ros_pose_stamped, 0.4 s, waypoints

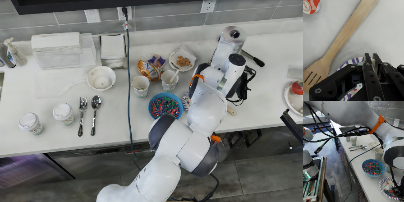R 559 -414 83, 0 0 -100, -98 20 0, 10. Camera -56 -68 1268, 46 -1 -89, 0 -100 1
pose: {position: {x: 0.5590, y: -0.4136, z: 0.0834}, orientation: {x: -0.633, y: 0.774, z: -0.001, w: 0.001}}
gripper: {position: 0.0097}

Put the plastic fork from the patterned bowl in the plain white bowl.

pose: {position: {x: 0.5191, y: -0.2824, z: 0.1815}, orientation: {x: -0.607, y: 0.794, z: -0.016, w: -0.023}}
gripper: {position: 0.0001}
